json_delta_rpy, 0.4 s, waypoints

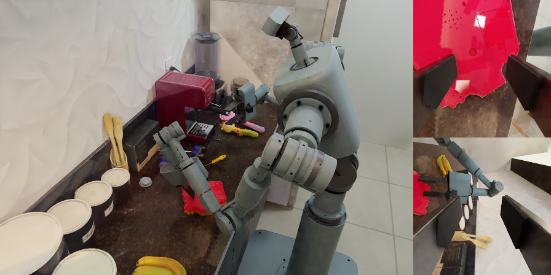R 302 -69 292, 24 97 0, 13 -3 99, 52. L 334 157 63, -36 -27 -89, -90 -13 41, 63. Camera -27 995 948, 31 -77 -56, -93 -37 0

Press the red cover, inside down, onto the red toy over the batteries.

{"right": {"position": {"x": 0.0, "y": 0.0, "z": 0.1}, "grip": 0.57}, "left": {"position": {"x": 13.0, "y": 31.4, "z": -0.4}, "rotation": {"roll": -21.7, "pitch": 0.4, "yaw": -5.9}, "grip": 0.71}}
